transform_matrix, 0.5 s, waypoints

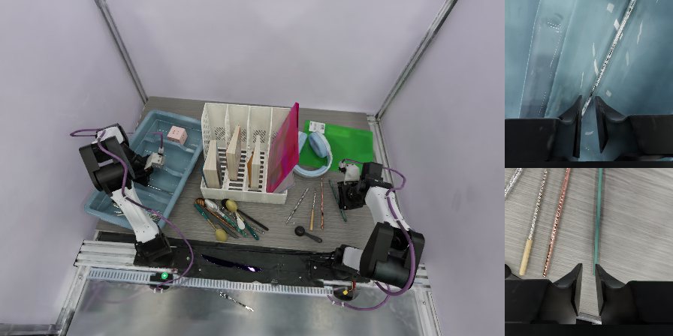R 228 -333 61, 37 15 -92, 28 -96 -5, 19. L 286 443 28, -14 -46 -88, -97 -13 22, 17. Camera -185 -2 978, 51 2 -86, 7 -100 2
right matrix: 0.888 0.278 0.366 0.228 0.238 -0.960 0.151 -0.333 0.393 -0.047 -0.918 0.061; gripper: 0.019
left matrix: 0.213 -0.967 -0.143 0.286 -0.878 -0.126 -0.461 0.443 0.428 0.224 -0.876 0.028; gripper: 0.017

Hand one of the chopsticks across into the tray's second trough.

right matrix: 0.882 0.259 0.392 0.246 0.236 -0.966 0.108 -0.340 0.407 -0.003 -0.913 0.050; gripper: 0.020
left matrix: 0.222 -0.956 -0.194 0.274 -0.872 -0.105 -0.478 0.439 0.437 0.275 -0.856 0.027; gripper: 0.016
